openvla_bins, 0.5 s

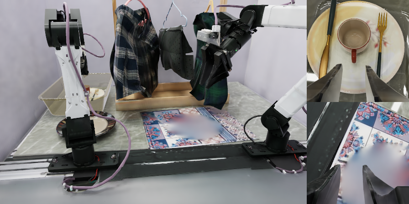R 169 -69 687, -71 70 -8, -54 -46 71, 28. L -357 -137 1046, -20 3 98, 98 -8 20, 27. Camera 439, 0 -92 -39

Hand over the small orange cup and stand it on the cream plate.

done
